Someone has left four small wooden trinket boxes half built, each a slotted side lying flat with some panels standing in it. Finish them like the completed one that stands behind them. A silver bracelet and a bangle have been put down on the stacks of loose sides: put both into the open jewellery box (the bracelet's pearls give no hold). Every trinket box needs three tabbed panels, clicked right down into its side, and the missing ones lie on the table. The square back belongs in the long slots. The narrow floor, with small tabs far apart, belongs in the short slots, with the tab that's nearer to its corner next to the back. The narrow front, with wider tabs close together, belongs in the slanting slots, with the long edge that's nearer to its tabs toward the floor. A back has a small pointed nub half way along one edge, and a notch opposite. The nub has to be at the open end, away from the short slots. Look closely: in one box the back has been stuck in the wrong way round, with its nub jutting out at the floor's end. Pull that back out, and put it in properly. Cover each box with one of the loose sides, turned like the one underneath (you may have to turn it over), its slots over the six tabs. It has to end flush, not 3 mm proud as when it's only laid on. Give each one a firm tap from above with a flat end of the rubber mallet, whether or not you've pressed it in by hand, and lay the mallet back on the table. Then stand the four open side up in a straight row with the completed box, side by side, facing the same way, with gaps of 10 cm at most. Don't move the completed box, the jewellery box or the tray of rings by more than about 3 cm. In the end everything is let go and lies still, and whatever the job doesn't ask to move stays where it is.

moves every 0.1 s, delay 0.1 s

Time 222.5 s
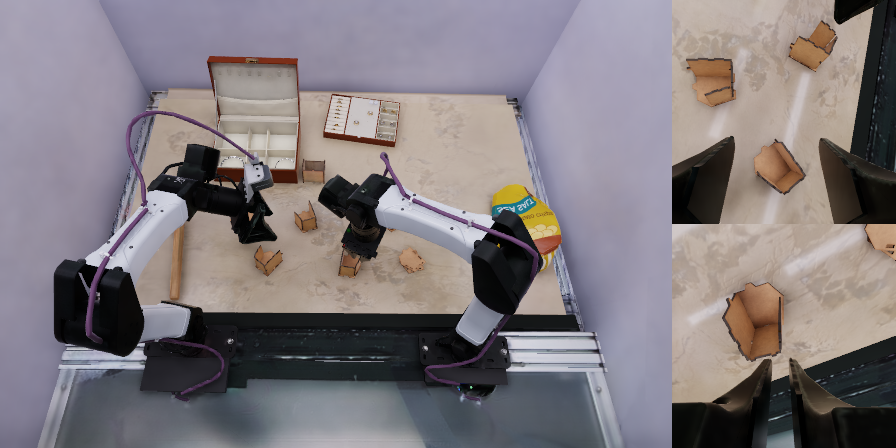C562 R520716346512597520590498455014 L473703360584552512526479406069

R499502500
R499502500
R499502500
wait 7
L495505502494494504513
L490510505489488509513
L481517510480477516510
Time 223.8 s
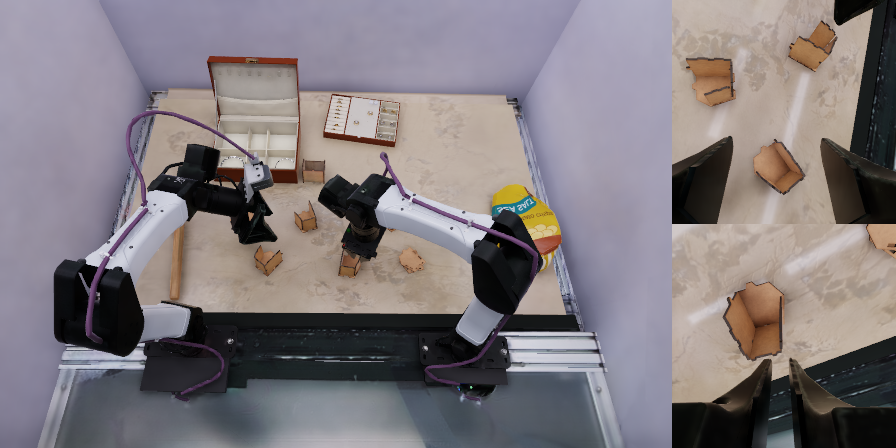C562 R520716346511597519590498456014 L473703360584553512528478407076

L473522517474468522500
L469522524472461526500
L466522527472456528500
L465522528474452528500
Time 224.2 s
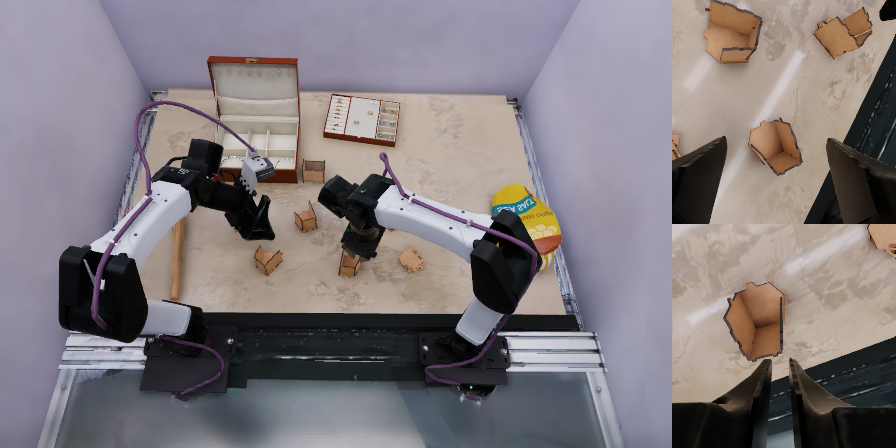C562 R519716346511597519590498456014 L467709364570570517554464424081

L464521528476450529500
L464521528480449529500
L464519529483448529500
L465519528488448529500
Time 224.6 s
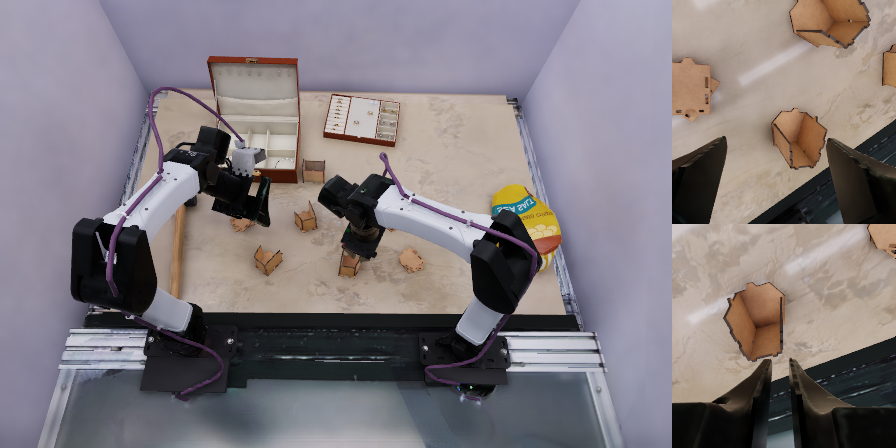C562 R519716346511597519590498456014 L457716371541589521588468465081

L465518529492448529500
L469515527496453526500
L472513526500458524500
L479513524502468519500
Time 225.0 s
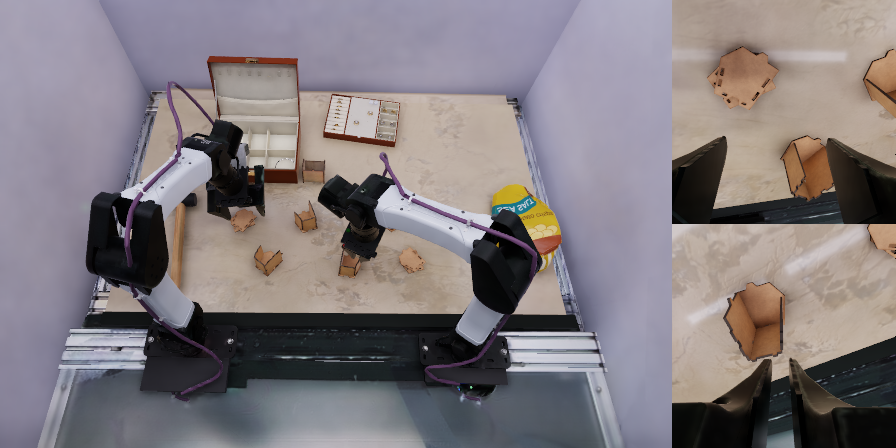C562 R519716346511597519590498456014 L450722377510597521599488509081

L485513521503476515500
L491514516503486510500
L496514514504493507500
L497510511505497505500
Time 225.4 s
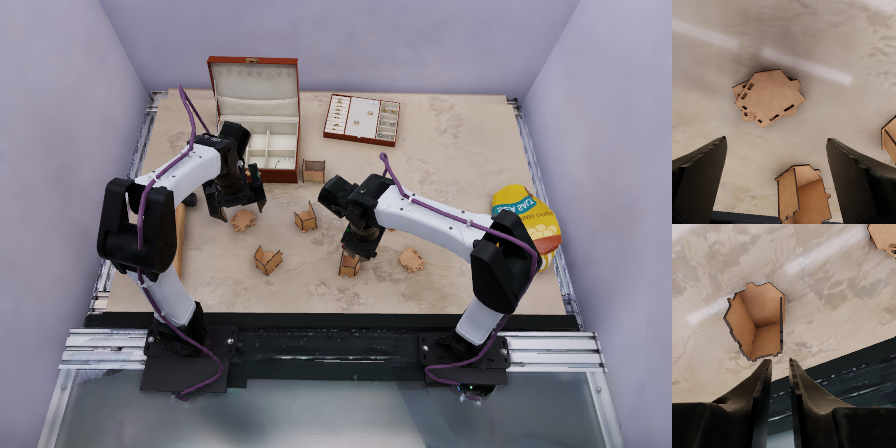C562 R519716346511597519590498456014 L446727379495598518595499530081

L496509507503499505500
L495508503502499506500
L494507502501499506500
L494506503501499506500
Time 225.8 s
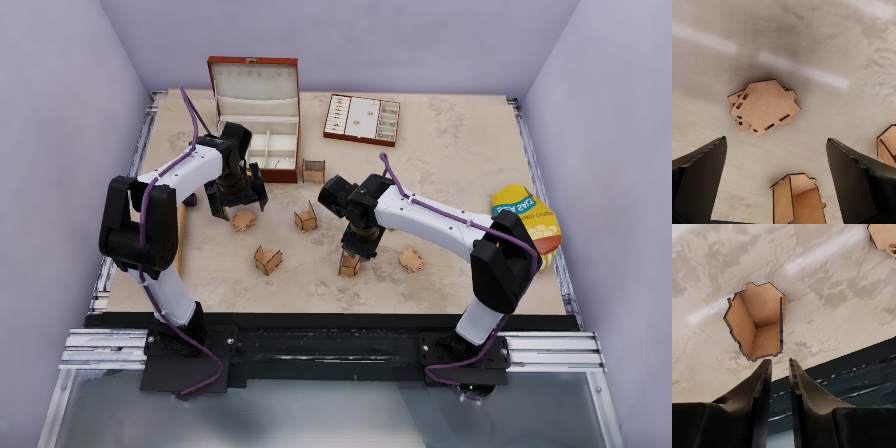C562 R519716346511597519590498456014 L447729380495598520595498531081

L494506502501499506500
L494505502501499506500
L494504503502499506500
L495504502502499505500
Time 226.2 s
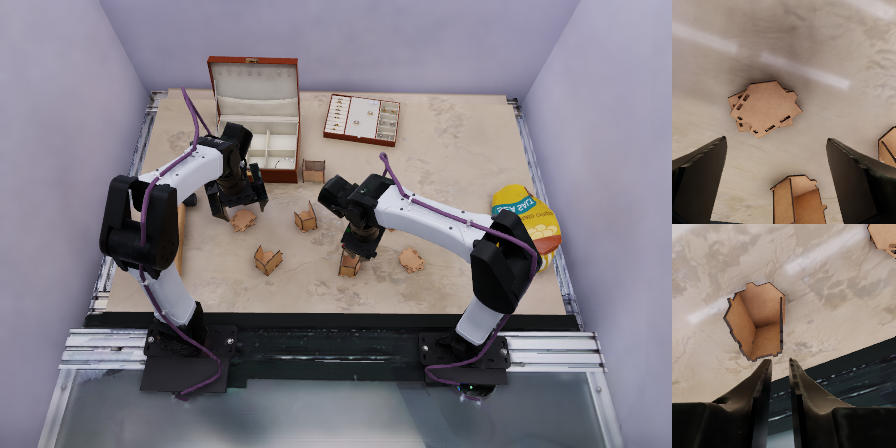C562 R519716346511597519590498456014 L447729381494598520595499531081

L496503502501499504500
L497502501
L498500501
hold
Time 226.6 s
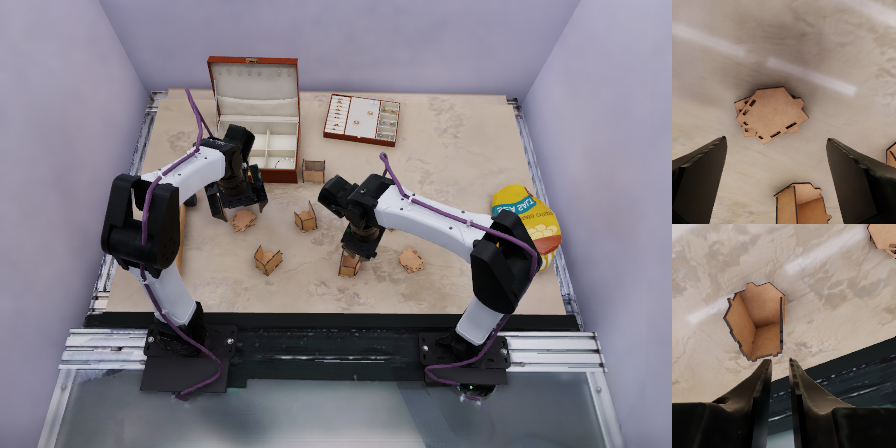C562 R519716346511597519590498456014 L445730381490597521595503532081

L501498501
L501498501
L501498501
L501498501
L501498501
L501498501
L501498501
hold
hold
L501498501
hold
L501498501
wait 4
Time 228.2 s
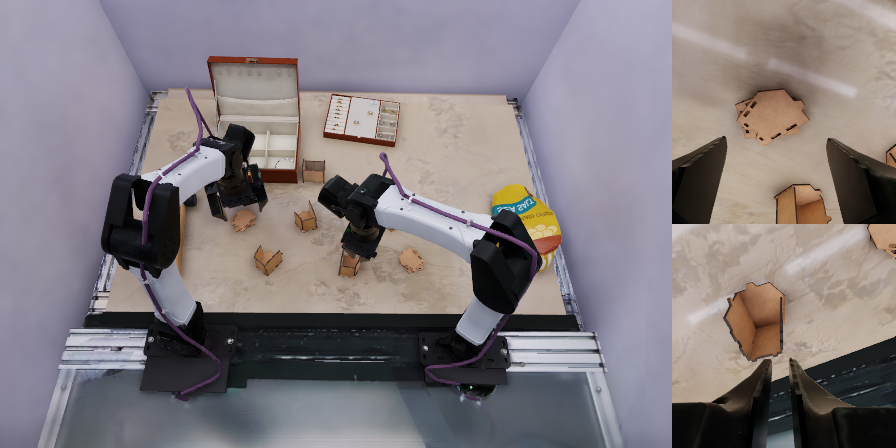C562 R519716346511597519590498456014 L445730381490597521595503532081

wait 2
L499505502501500500500
L499510506503500500500
L499510506
L498514504
L496518499
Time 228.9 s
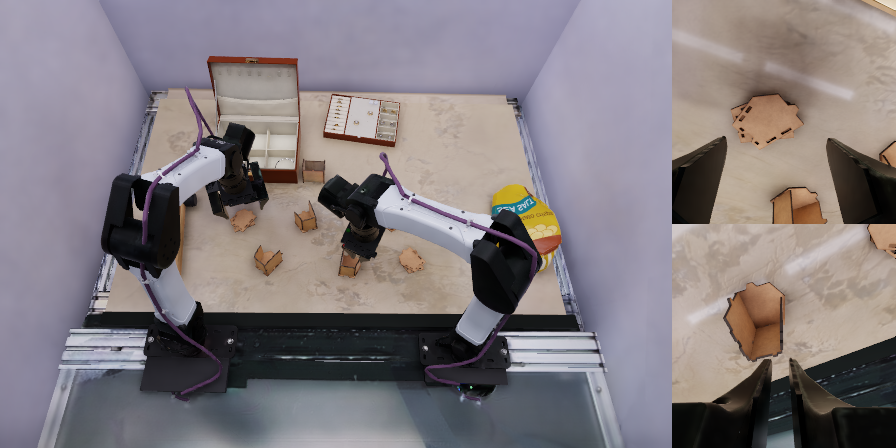C562 R519716346511597519590498456014 L446730383491597524595501532081

L495520496
L495520496
L495519497
L496519497498500501500
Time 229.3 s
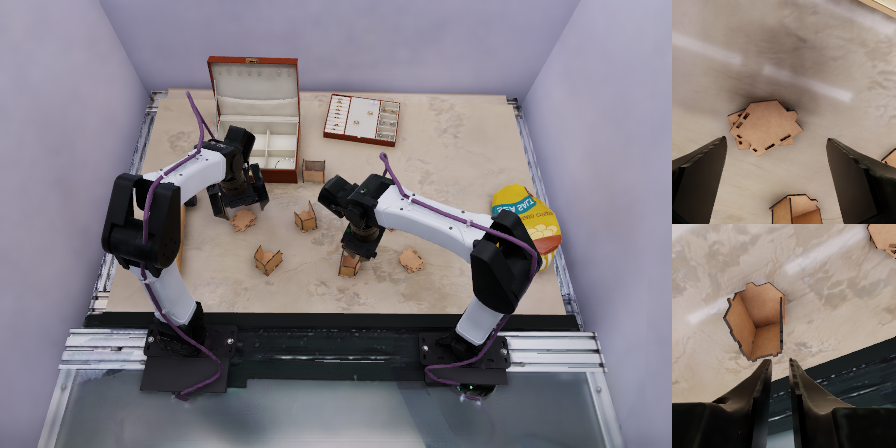C562 R520716346512597519590498456014 L446732383491596525595501532081

L495520496
L496519495497501501500
L496518494497501501500
L496515494
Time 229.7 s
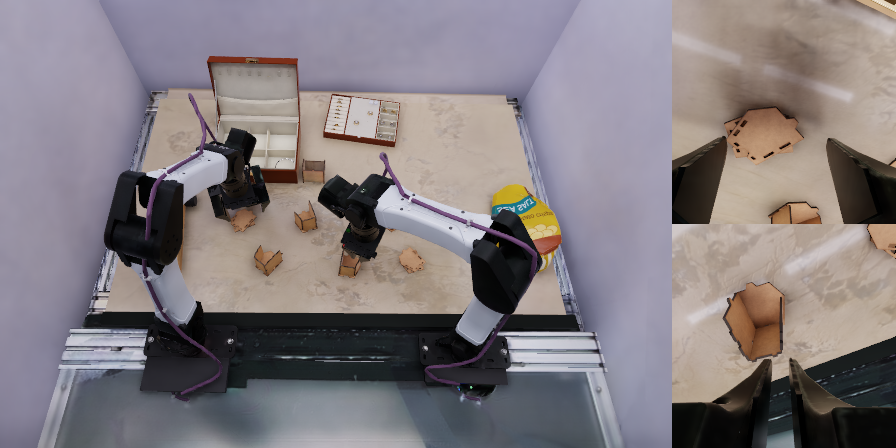C562 R520716346512597519590498456014 L446735383491597524595501532081

L495513494
L495512494
L495512494
L495512494
L495512494
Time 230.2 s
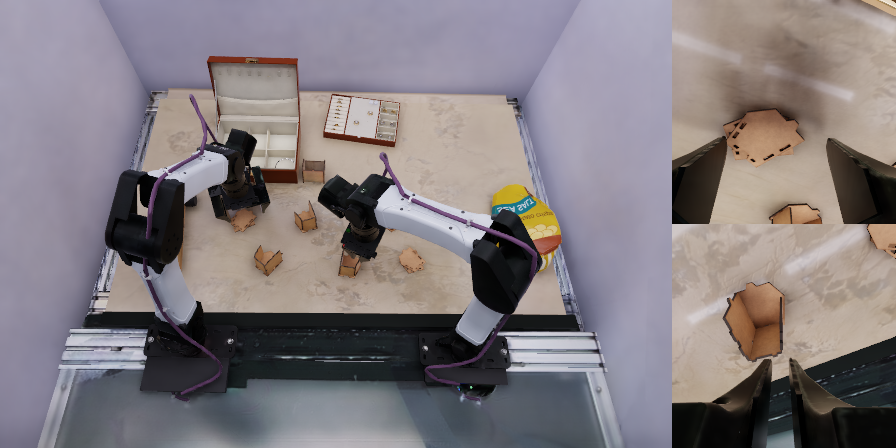C562 R520716346512597519590498456014 L446735383491597524595501532081

L496510495
L497506498
L499502500
hold
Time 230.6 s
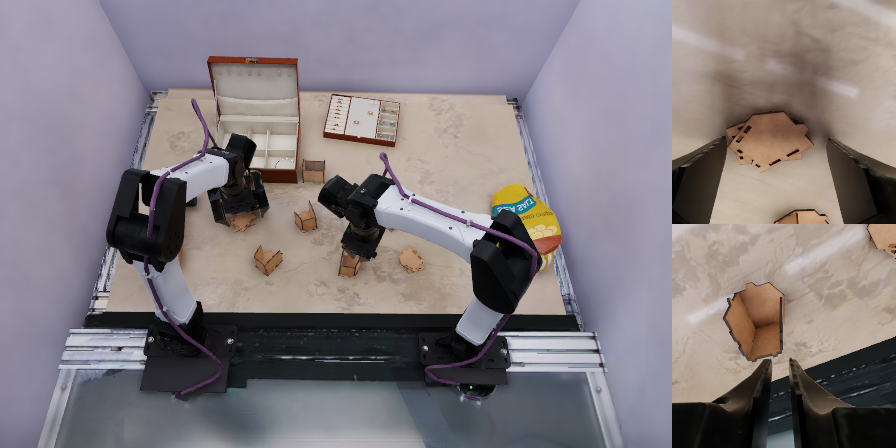C562 R520716346512597519590498456014 L445738382490597522595502531081

hold
L499501500501499500460
L499502500501499500460
L498502499500499501460
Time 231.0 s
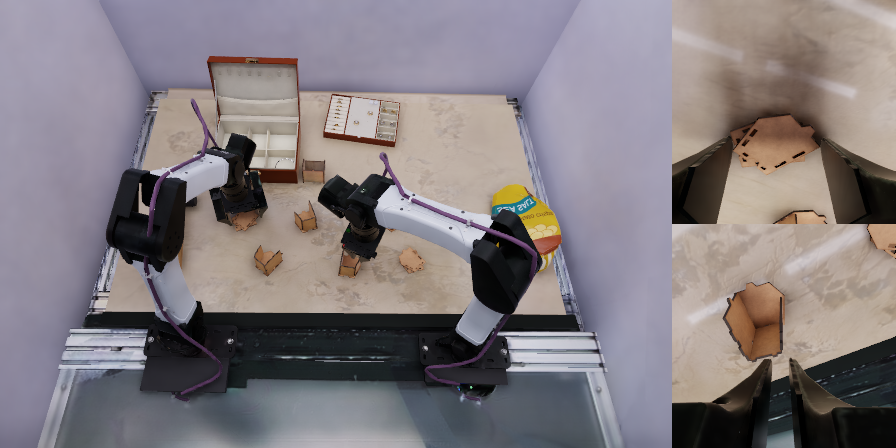C562 R520716346512597519590498456014 L446738382491597522595502531070

L498502499500499501460
L498502499500499501460
L498502499500499501460
L498502499
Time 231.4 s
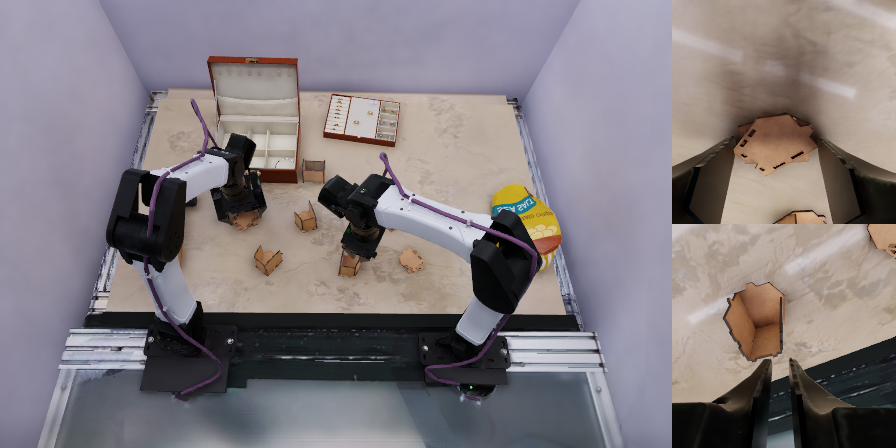C562 R520716346512597519590498456014 L446738382491597522595501531067

L498502499
L498502499
L498502499
R509497498498492500500 L496494494498499502490
R518495496496484500500 L495486488495499503490
R539487496494471501500 L494471485494498503490
R555477497494462504500 L494456483493496503490
R568467500498456506500 L503439489495487501490
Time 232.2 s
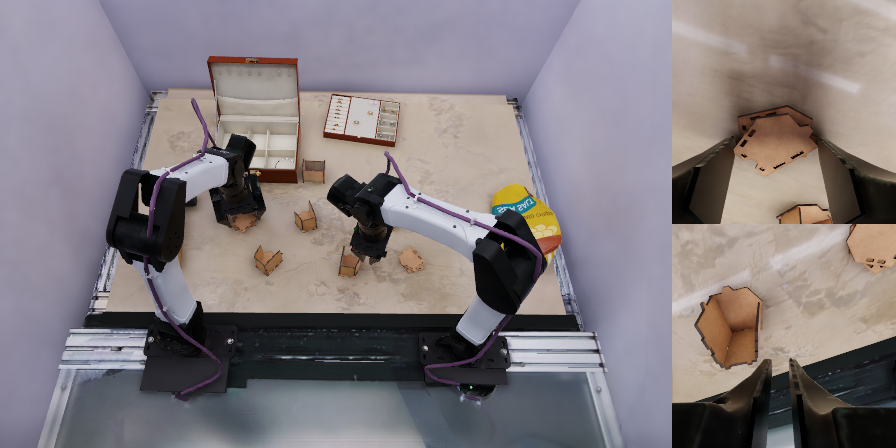C562 R527717345512598515594493467014 L445737379490598517595504531067

R574464501500452507500 L513428495499477500490
R570468499503455504500 L533438495499459500490
R565473499504459502500 L549454491497446501490
R550480498505467501500 L561468486496440503490
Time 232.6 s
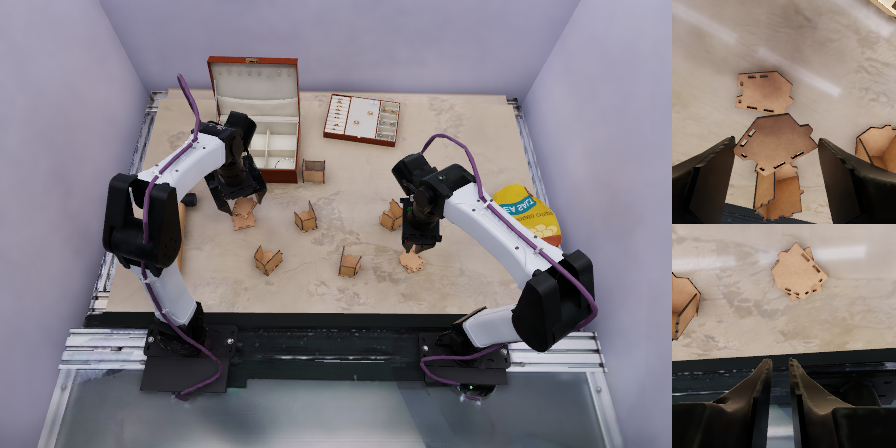C562 R551707347501598518600499498014 L450720381489598516586502550067

R539484499505474501500 L563479485495437506490
R525488500505480501500 L557485486497442508490
R517491500504485501500 L552483490500448510490
R510493501504490501500 L542491495503461508490
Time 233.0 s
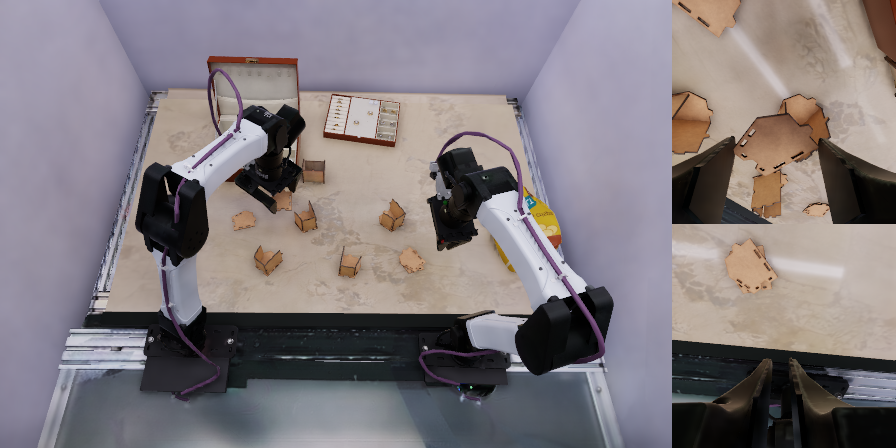C562 R565703347498598521599498517014 L474715380483598507552503585067

R506494501503494502500 L533499499504472506490
R502494501503496502500 L514509497503484505490
R499495500503496502500 L504511498502493504490
R498495500503497502500 L497508497501497504490
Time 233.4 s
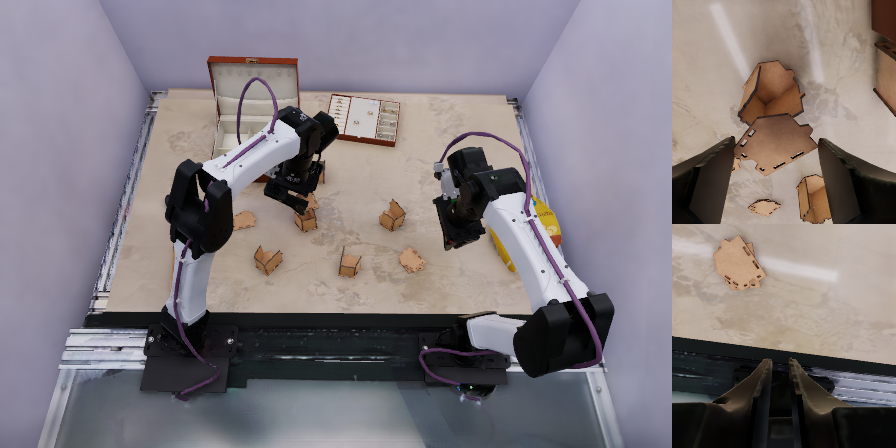C562 R568702348498598521598497521014 L486716380480598505530501595067

R497495500503497503500 L495507494500499505490
R497495500503498503500 L495503494499499505490
R497495500503498503500 L495500495500500505490
R497496501502498502500 L496499495500500504490
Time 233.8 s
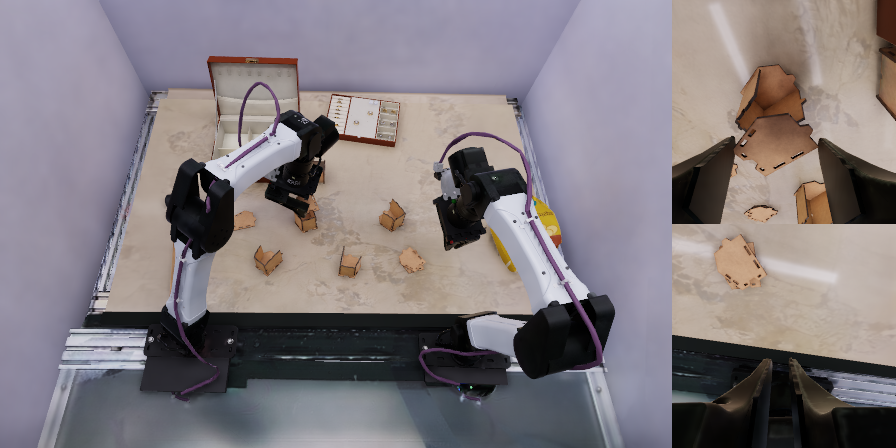C562 R567702347497597522597498522014 L486719380480598504529502596067

R498497501 L496499495500500504490
R499499502 L496499495500500504490
L496498495500500504490
L496498495500500504490
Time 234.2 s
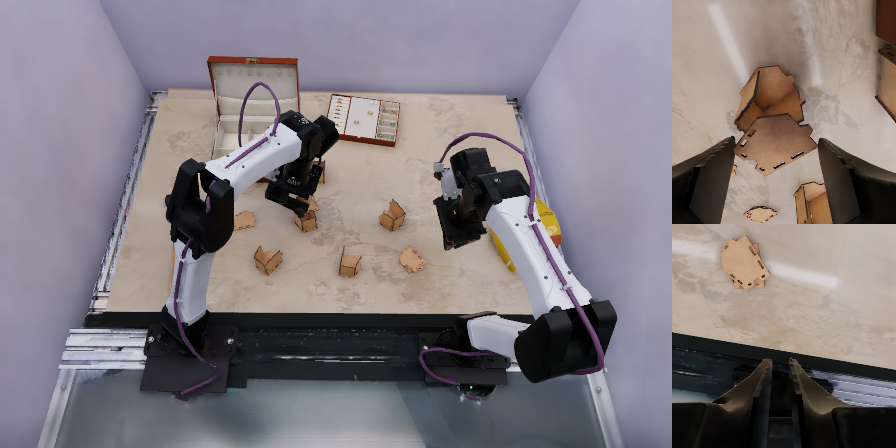C562 R567701347495597523597499524014 L485719380479598505529501596067

L497498494499500504490
L497498495499500503490
L497498496
L498498499
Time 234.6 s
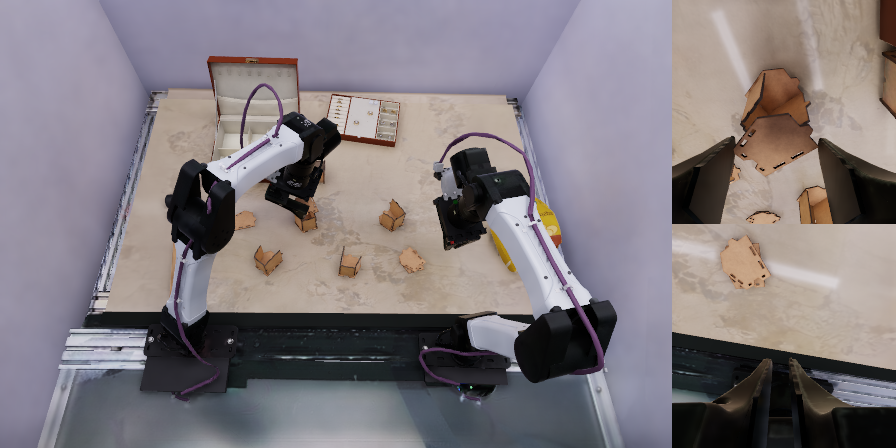C562 R567701347495597523597499524014 L485719379476597505529502596067

hold
hold
L501499502
R500499501 L501499502
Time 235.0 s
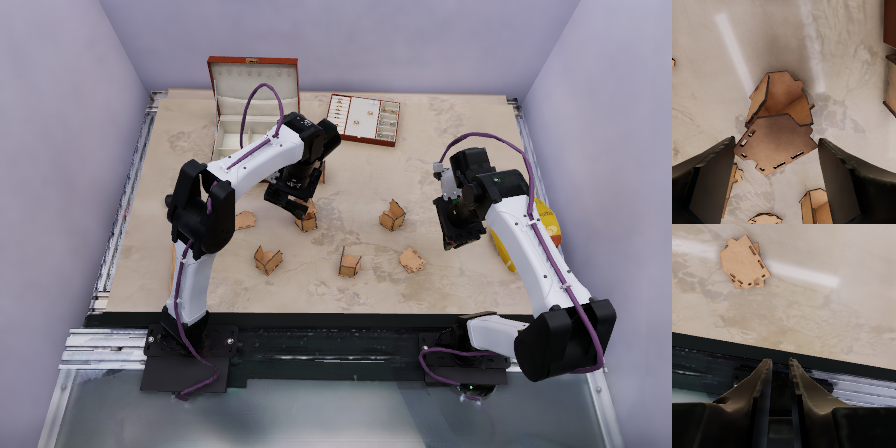C562 R567701347495597523597499524014 L484719378475597504529503596067

R500498501 L501499502
R500498501 L501499502
L501499502
L501499502
L501499502
L501499502
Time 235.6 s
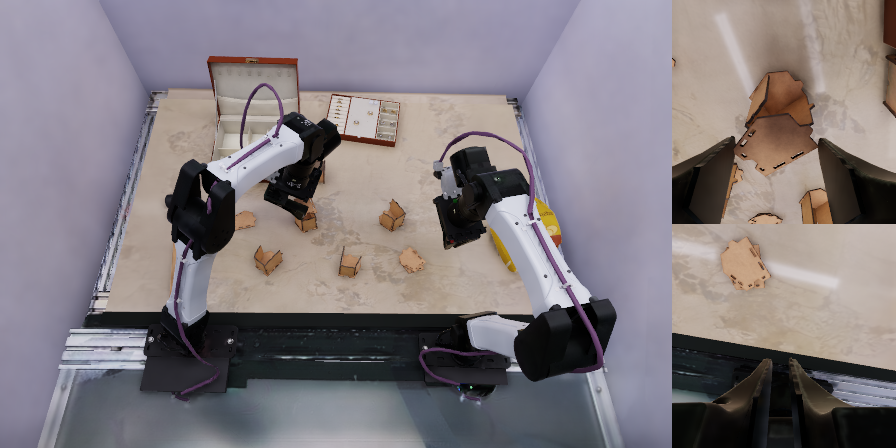C562 R567701348495597523597499524014 L484719379475597504529503596067

L501499502
L501499502
L501499502
L501499501
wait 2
L502501501
L502502502501500499490
L502503502
L501504502502500499490
L500507500502501499490
L499509499
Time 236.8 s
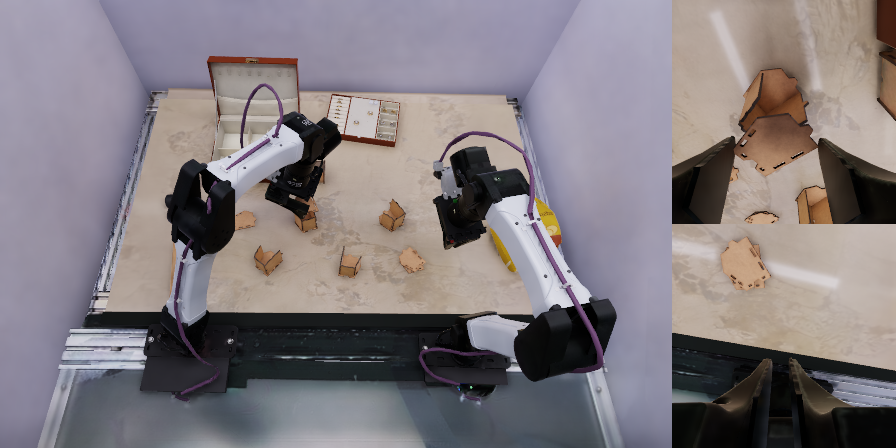C562 R567701348495597523597499524014 L485719380477597506529501596067

L497510497501501500490
L497507497502501499490
L497506497
L497504497503501499490
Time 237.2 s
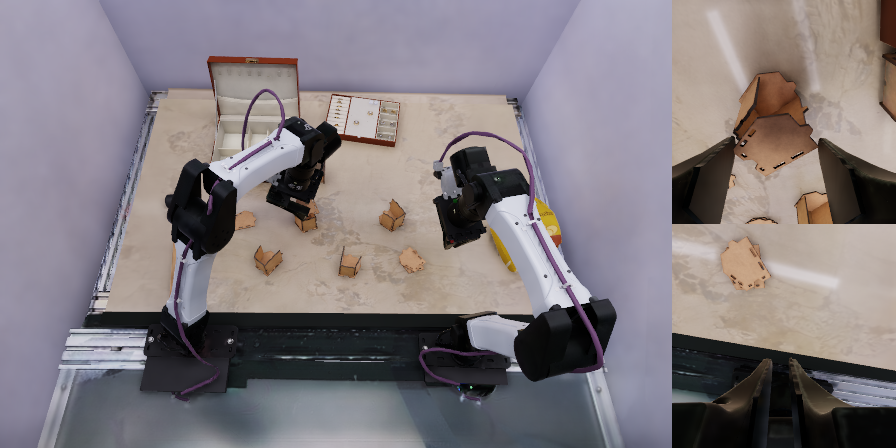C562 R567701348495597523597499524014 L485722380477597507529500596067

L498500498503502499490
L497500497503502499490
L497498497
L496498496
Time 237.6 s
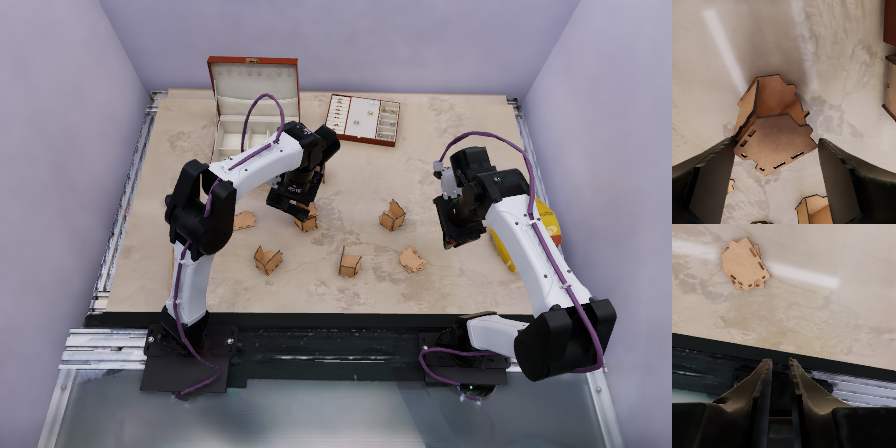C562 R567701348495597523597499524014 L485724380478597508529499596067

L497497497
L497497496
L496497496
L496497496
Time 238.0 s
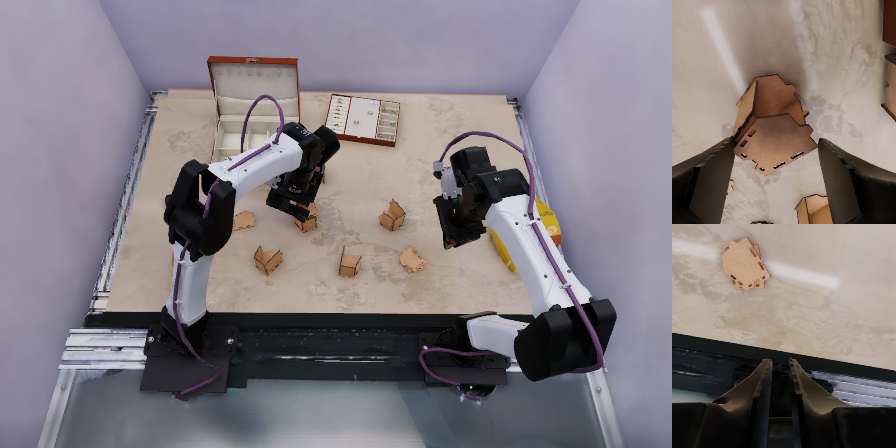C562 R567701348495597523597499524014 L485724380478597509529498596067

L497497496
L498498498
hold
L500502499
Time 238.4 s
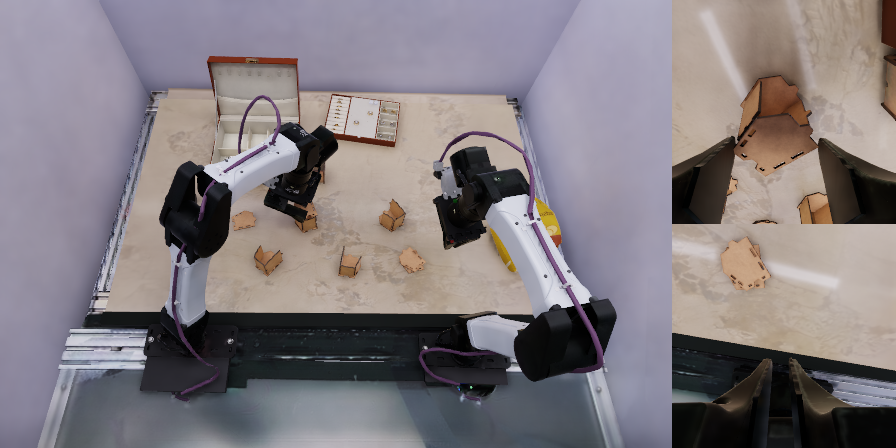C562 R567701348495597523597499524014 L484723379478597510530497595067

L501502499
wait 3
L501502499
L501502499
L501503499499500500490
L500504499
L500505499498500501490
L500506499
L500506499
L500508499
L500509499
L500510499
L500511499
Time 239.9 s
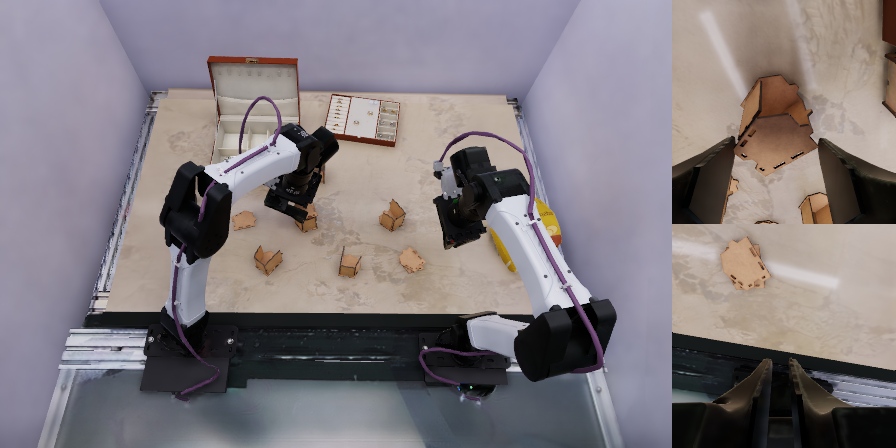C562 R567701348495597523597499524014 L485723379478597510531497595067

L500511498
L500511498
L500510498
L500509499
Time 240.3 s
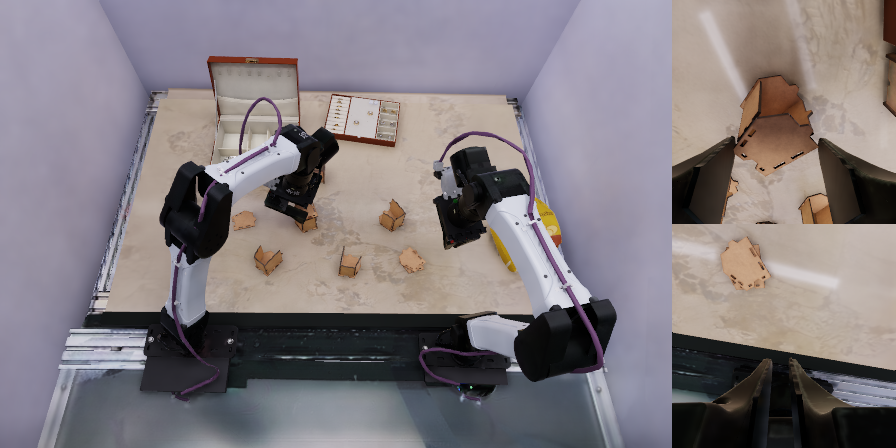C562 R567701348495597523597499524014 L485724379479597511531497595067

L500509499
L500509499
L500509499
L500507499
L501505499
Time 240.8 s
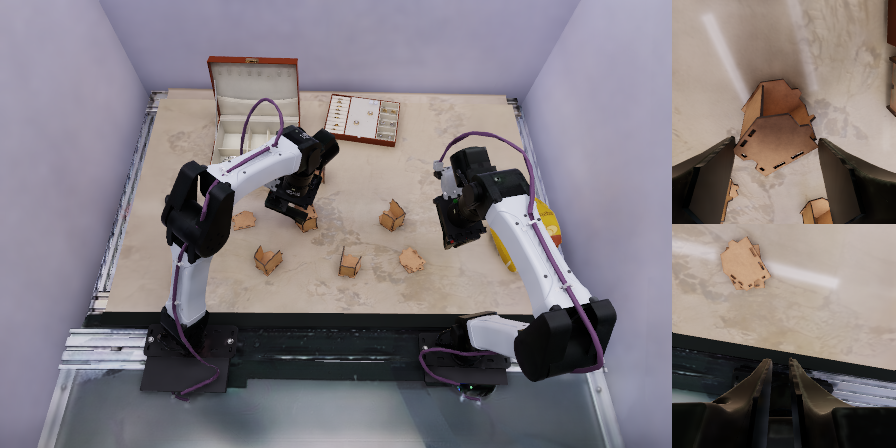C562 R567701348495597523597499524014 L484725379477597510531497595067

L501504499
L501504499
L500504498498500500516
L499504497498500500516
L498499495497500500515
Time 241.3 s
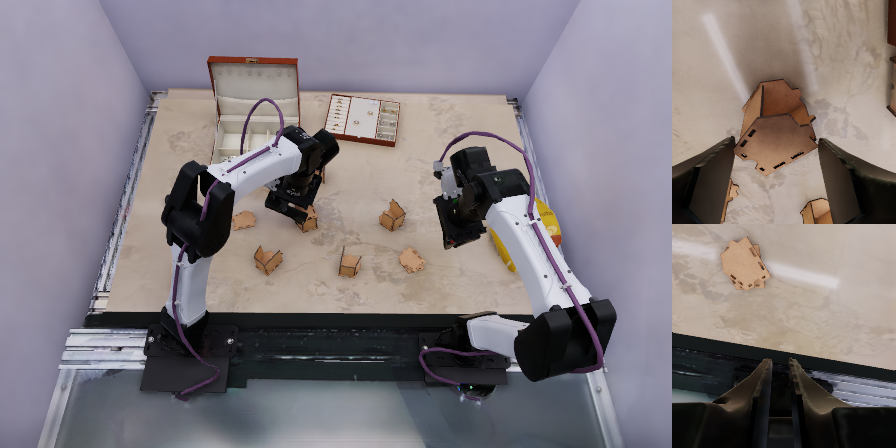C562 R567701348495597523597499524014 L484725379477597510531498595074

L497490493496501500500
L497482494495501500500
L496478495494500499500
L499478500496500498500
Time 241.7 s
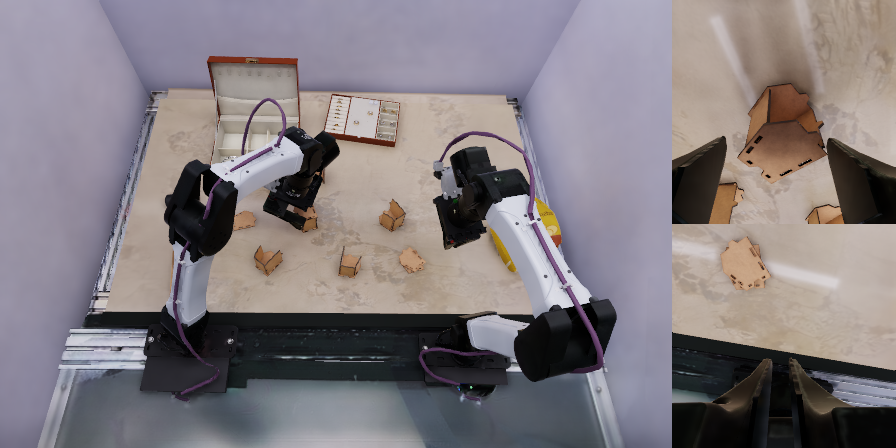C562 R567701348495597523597499524014 L484726378476597507532501595082

L498483502498499498500
L498488500
L497490500
L497490500
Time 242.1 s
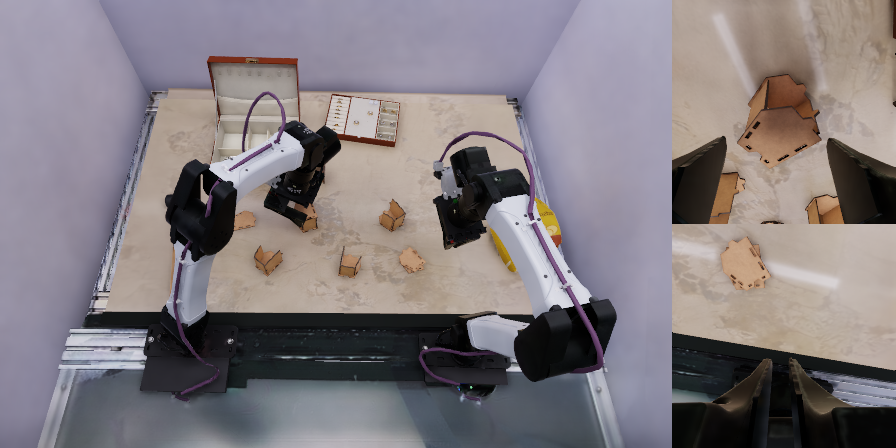C562 R567701348495597523597499524014 L485723378476597506532502595082

L498489501
L498489501
L498491501
L497494500
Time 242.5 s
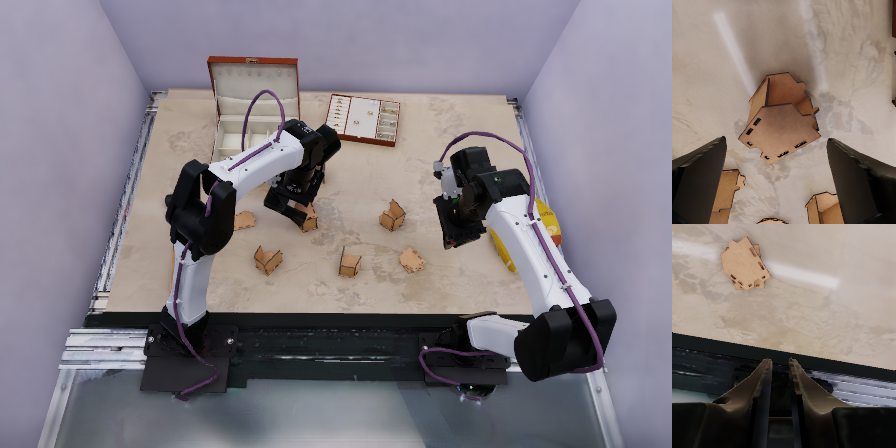C562 R567701348495597523597499524014 L485722378477597505532502595082

L498496499
L500496500
L501496500
L501497501
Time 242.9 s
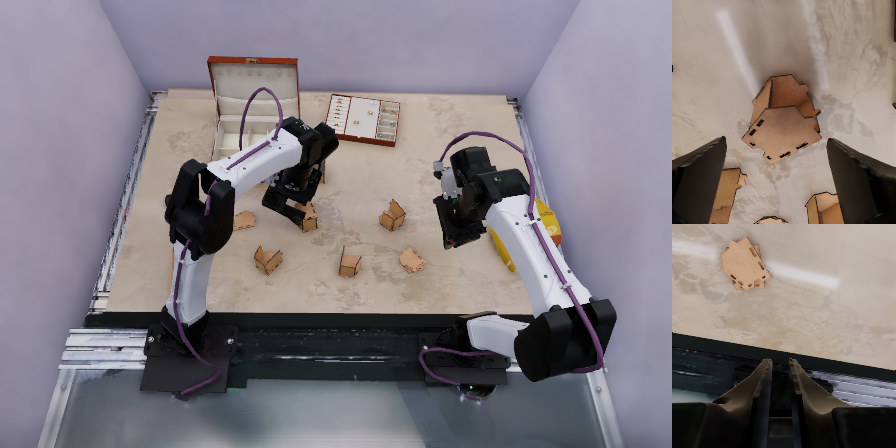C562 R567701348495597523597499524014 L484722378477597504531504595082

L501497501
L501497501
L501497501
L501497501
L501497501
L501497501
L501497501
L501498501
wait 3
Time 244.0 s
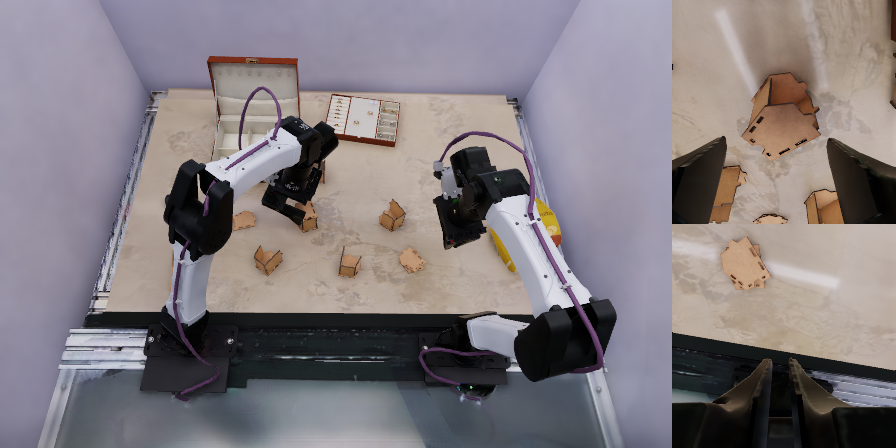C562 R567701348495597523597499524014 L484721378477597504531503595082

hold
L499500501500500500460
L498499502500500500460
L498498502500500500460
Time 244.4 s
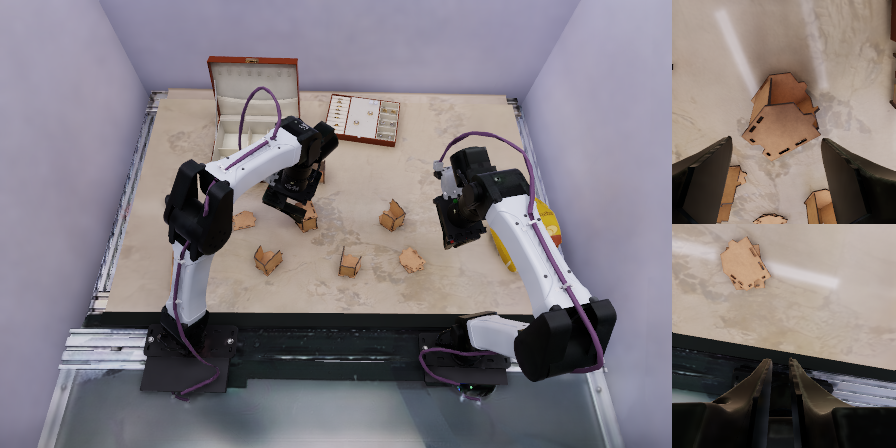C562 R567701348495597523597499524014 L484721378477597504531503595058

L497498503500500500462
L497500503500500500466
L497502502500500500481
L497503501
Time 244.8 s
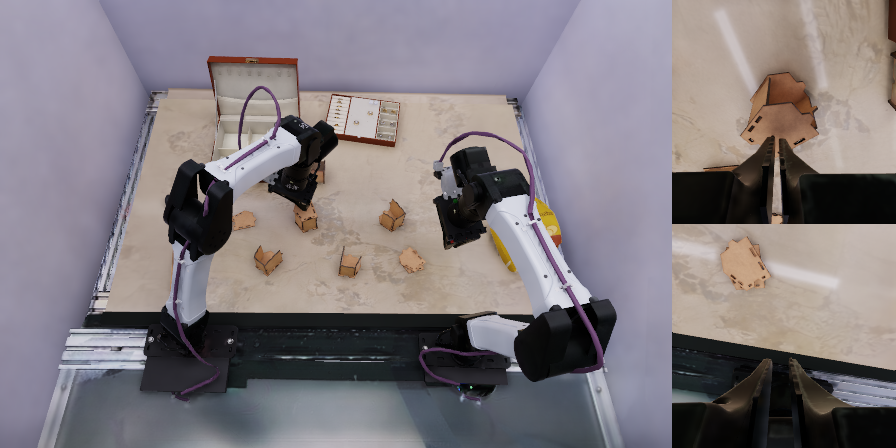C562 R567701348495597523597499524014 L484720378477597505532503595003

L498504501
L498505501
L497506500
L493520495496500504500
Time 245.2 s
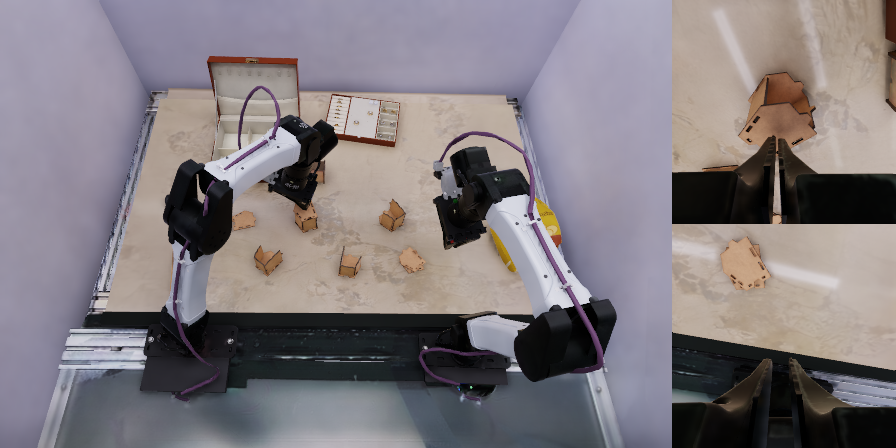C562 R567701348495597523597499524014 L484720379478597505532502595003

L488534491493500507500
L480551483488500512500
L474565478484500516500
L472570475483500517500
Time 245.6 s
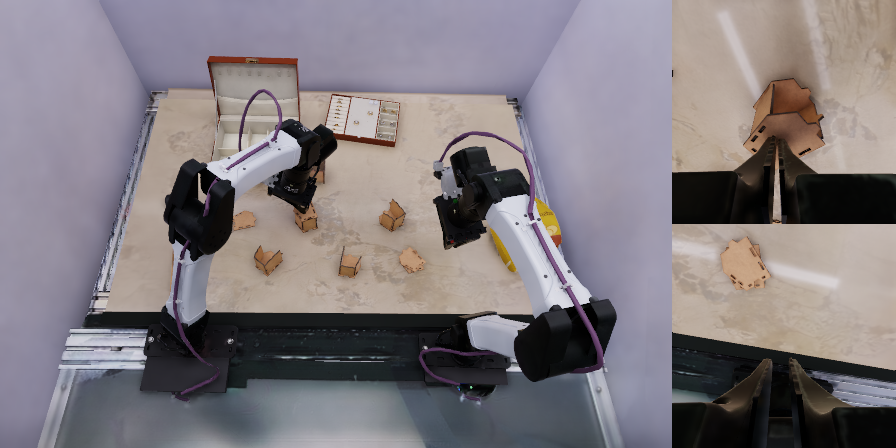C562 R567701348495597523597499524014 L483723377477597504532504595003

L466581469480501520500
L464584467479501521500
L463584466479501522500
L444609446470502530500
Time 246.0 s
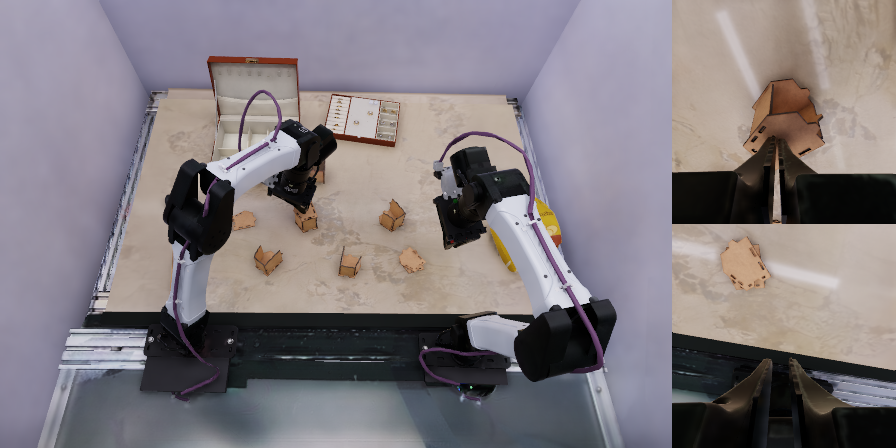C562 R567701348495597523597499524014 L483723378477597504532504595003

L426634425462502539500
L426633426462502538500
L500500500500500500500
L500500500
L499498499
L497505497497500503500
L497501497497500503500
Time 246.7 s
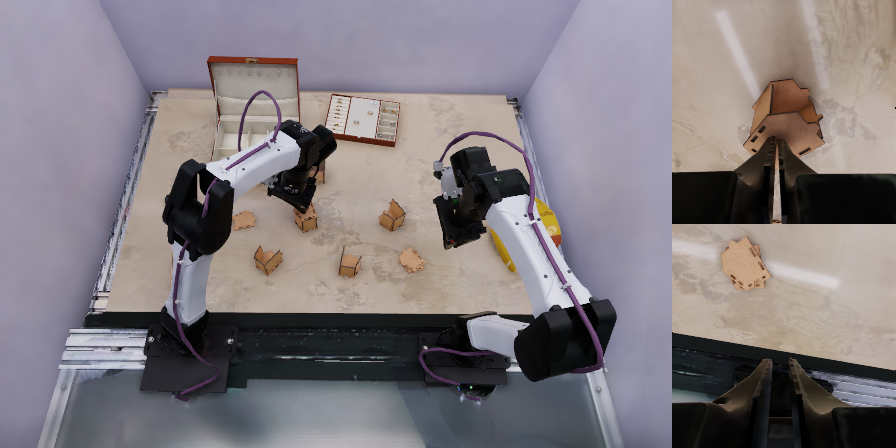C562 R567701348495597523597499524014 L483723378477597504532503595003

L497497497497500503500
L496496496497500503500
L495496496496500503500
L495498495496500503500
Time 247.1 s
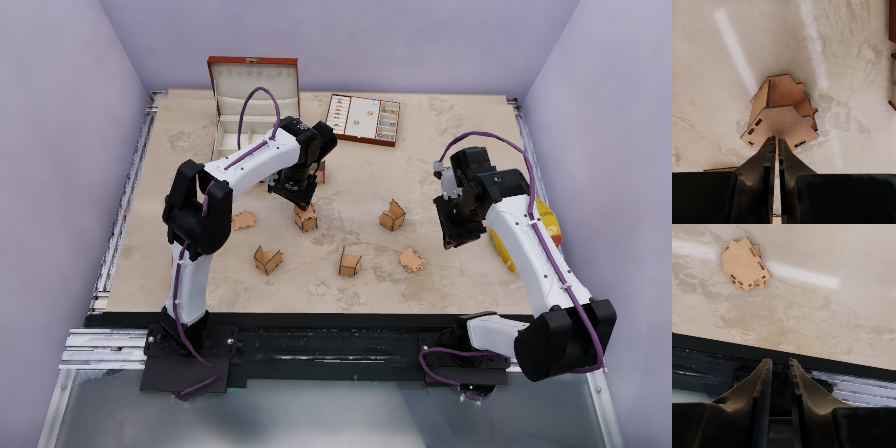C562 R567701348495597523597499524014 L484721378478597505532503595003

L495498495496500503500
L495502495496500503500
L495504495496500503500
L496505496497500503500
